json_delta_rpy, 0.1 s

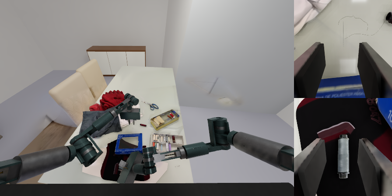R 286 144 73, 24 57 -79, 93 -38 0, 30. L 601 122 75, -1 0 -100, -4 -100 0, 30. Base. Camera 104 0 780, 76 -1 -66, 0 -100 0

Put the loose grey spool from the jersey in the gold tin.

{"right": {"position": {"x": 1.3, "y": 0.3, "z": -3.2}, "rotation": {"roll": 0.0, "pitch": 0.1, "yaw": -0.2}, "grip": 0.38}}
